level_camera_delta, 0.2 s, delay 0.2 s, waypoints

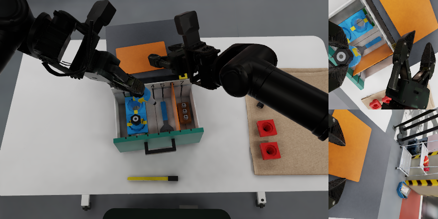R -18 681 484, -48 61 63, 85 14 51, 61. L -81 614 313, 50 86 -1, 79 -47 -40, 29. Camera 850, -1 92 39, 100 1 0

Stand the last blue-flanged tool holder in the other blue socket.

R502501503500501500499 L488519521494498532471
